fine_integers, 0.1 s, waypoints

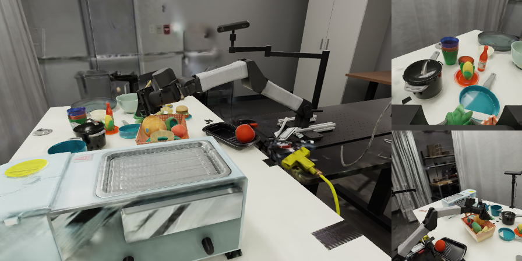R 679 -151 129, 68 -66 -32, -69 -72 1, 30. Camera 758 749 441, -30 -87 -40, -94 33 0
67927,-15131,12922,20836,-8303,14949,3004

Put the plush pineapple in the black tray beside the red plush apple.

66688,-15081,15861,20924,-8317,14785,0
